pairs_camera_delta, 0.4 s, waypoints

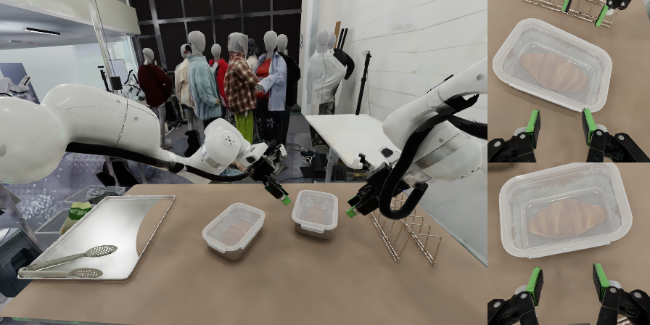R 333 142 654, -52 65 55, 49 -30 82, 59. L 142 120 706, 71 70 11, -7 22 -97, 51. Camera 504, -5 -91 -42

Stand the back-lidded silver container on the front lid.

R: position x=+8 y=+8 z=+1 rotation rx=+4.5 ry=-4.9 rz=-4.7 grip=+4 | L: position x=-6 y=+0 z=+32 rotation rx=+12.5 ry=+18.7 rz=+3.2 grip=+11
